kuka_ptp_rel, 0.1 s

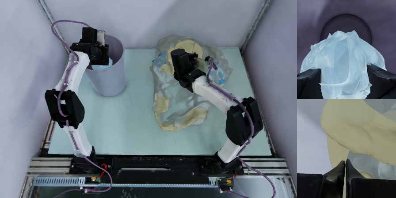R joints 32 97 77 -6 48 97, 475 -131 271, 91 -32 -28, -33 -12 -94, 2. L joints -5 109 107 -49 -1 0, 477 269 207, 63 -4 -78, -7 -100 0, 49. Camera -191 -1 960, 51 3 -86, 1 -100 -3

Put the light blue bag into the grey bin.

R: PTP_REL {A1 0.96, A2 -0.62, A3 -3.47, A4 4.86, A5 1.36, A6 -1.17}
R: GRIP(0.0)
L: PTP_REL {A1 0.00, A2 1.15, A3 -0.11, A4 -0.41, A5 -0.02, A6 0.01}
L: GRIP(6.4)
